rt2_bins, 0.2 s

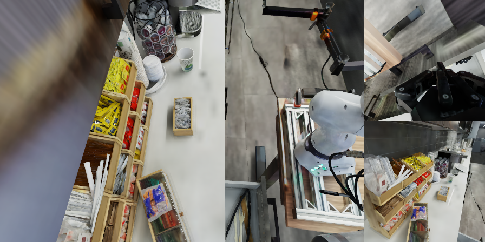R 130 392 9, 19 -20 -96, 57 82 -6, 0. Camera 393 352 932, 17 -44 -88, -98 -14 -12

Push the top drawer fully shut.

0 126 129 111 120 127 154 255
